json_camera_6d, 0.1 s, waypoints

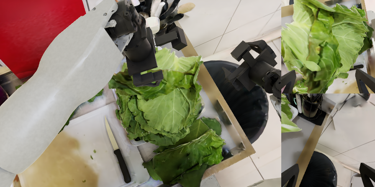R 273 -101 853, -34 -48 81, 67 -73 -15, 89. L 26 -63 745, 33 35 88, 16 89 -42, 89. Camera 1009, 0 -33 -95
{"right": {"position": [0.273, -0.101, 0.853], "rotation": [-0.659, -0.495, -0.566, 0.672, -0.725, -0.149], "gripper": 0.089}, "left": {"position": [0.026, -0.063, 0.745], "rotation": [0.930, -0.281, -0.237, 0.162, 0.893, -0.421], "gripper": 0.089}}

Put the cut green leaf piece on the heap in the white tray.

{"done": true}
